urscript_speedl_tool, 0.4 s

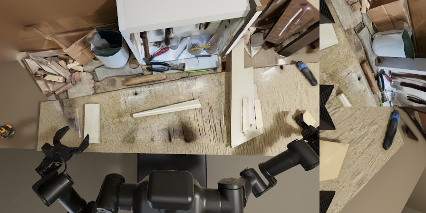R 755 1140 49, 40 71 58, 82 0 -57, 108. L -477 970 -5, 29 58 76, 93 1 -36, 108. Camera 1201, -7 99 11, 100 7 0

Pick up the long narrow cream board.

speedl(in_tool([0.030, 0.000, -0.031, 0.00, 0.00, 0.00]), a=5) # right
rq_move(1) # right
speedl(in_tool([0.000, 0.000, 0.000, 0.00, 0.00, 0.00]), a=5) # left
rq_move(0) # left
